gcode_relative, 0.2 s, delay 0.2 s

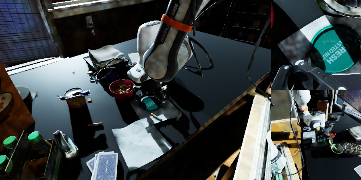R 473 54 7, -1 -2 -100, -88 -47 1, 85. Camera 207 500 484, 49 -63 -60, -81 -59 -4

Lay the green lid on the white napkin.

G91 G1 X0.0 Y0.0 Z0.0 A0.0 B0.0 C0.0 S74.6
